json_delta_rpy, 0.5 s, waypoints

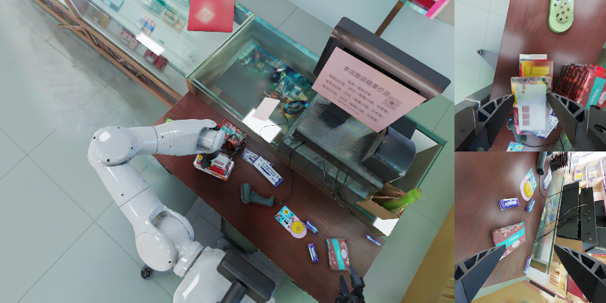R 278 -395 115, 69 51 -52, 45 27 85, 89. L 327 327 177, 0 0 -100, 97 25 0, 67. Camera 111 84 1276, 24 18 -95, 60 -80 0

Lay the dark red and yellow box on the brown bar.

{"right": {"position": {"x": 33.3, "y": 178.3, "z": 68.3}, "rotation": {"roll": 13.1, "pitch": 25.4, "yaw": -2.4}, "grip": 1.00}, "left": {"position": {"x": 19.1, "y": -75.0, "z": 37.4}, "rotation": {"roll": 0.3, "pitch": -0.5, "yaw": -9.1}, "grip": 0.50}}
